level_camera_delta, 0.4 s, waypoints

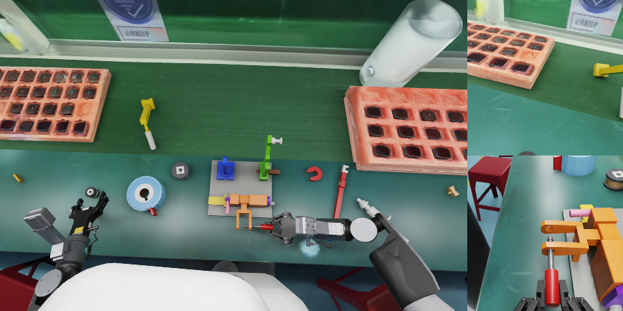R 107 775 40, -87 49 5, 7 2 100, 15. L -444 771 124, -16 49 86, 96 -11 25, 69. Camera 841, 0 94 33, 100 0 0

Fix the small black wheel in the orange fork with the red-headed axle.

R500500500500500500485 L485514455495502512501
